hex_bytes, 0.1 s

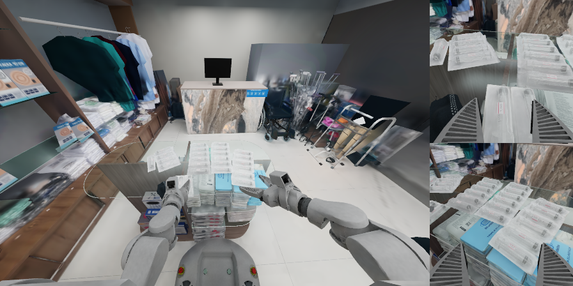R 182 521 342, -40 57 71, 87 0 50, 119. L -189 598 389, -13 55 82, 99 -1 16, 82. Base. Camera 632, 0 62 78, 100 -1 0

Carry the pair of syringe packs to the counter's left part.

8008008008008008000308008008007FD80080A5F7800800800
